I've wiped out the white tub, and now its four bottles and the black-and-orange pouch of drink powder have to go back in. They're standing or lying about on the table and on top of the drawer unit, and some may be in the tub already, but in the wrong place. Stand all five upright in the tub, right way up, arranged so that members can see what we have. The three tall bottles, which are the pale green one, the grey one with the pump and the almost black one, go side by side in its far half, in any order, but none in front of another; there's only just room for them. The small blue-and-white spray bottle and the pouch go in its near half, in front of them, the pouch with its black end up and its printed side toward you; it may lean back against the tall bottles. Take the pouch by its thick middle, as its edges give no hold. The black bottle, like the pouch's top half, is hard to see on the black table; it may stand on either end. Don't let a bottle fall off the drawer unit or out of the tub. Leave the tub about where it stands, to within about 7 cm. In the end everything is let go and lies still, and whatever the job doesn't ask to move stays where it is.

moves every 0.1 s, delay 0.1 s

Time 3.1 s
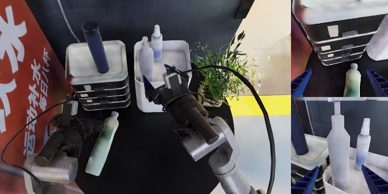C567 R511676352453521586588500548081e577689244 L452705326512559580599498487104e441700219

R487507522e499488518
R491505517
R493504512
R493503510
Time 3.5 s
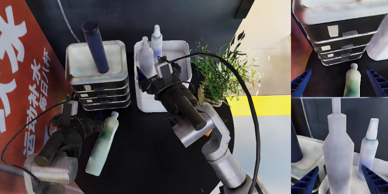C567 R507678360453521586588500548081e575685251 L452705326512559580599498487104e441700219

R495501505500499500460
R497500501500499500460e503497503
R499500500500500500460
R500501500500500500460
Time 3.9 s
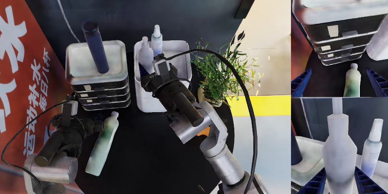C567 R505679362452521585587501549049e574684253 L452705326512559580599498487104e441700219

R499500500500500500460
R499500500500500500460
R500496500
R500491500
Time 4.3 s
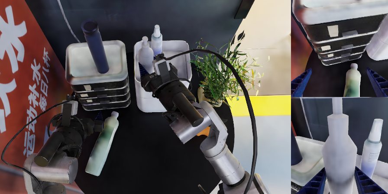C567 R505679362452521585587500549049e574684253 L452705326512559580599498487104e441700219

R500492500
R500493500
R500496500
R500496500e505497502
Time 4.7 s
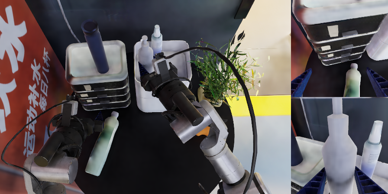C567 R505677362452522585587500549049e574684253 L452705326512559580599498487104e441700219

R500496501e505497502
R499495500
R499497500
hold
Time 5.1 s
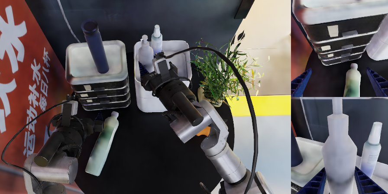C567 R505677362453521585587500549049e575683254 L452705326512559580599498487104e441700219

hold
hold
hold
R508500501501501499490
